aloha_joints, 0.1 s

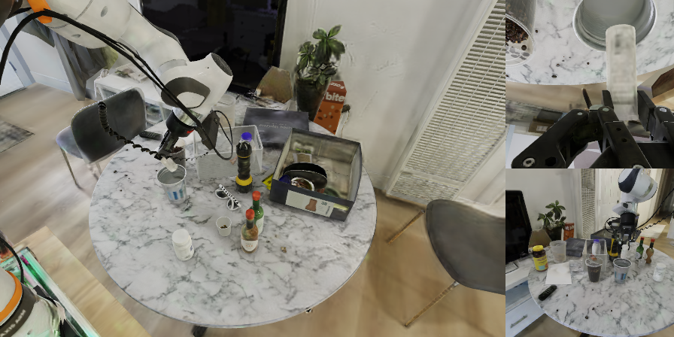R joints -17 18 19 -121 27 115 -142, 471 118 219, -35 48 -80, -82 -58 1, 29. Camera 128 -468 762, 59 41 -70, 59 -81 2
[-0.300, 0.311, 0.326, -2.117, 0.477, 2.014, -2.471, 0.32]

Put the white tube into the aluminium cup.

[-0.296, 0.344, 0.323, -2.110, 0.475, 2.045, -2.484, 0.00]
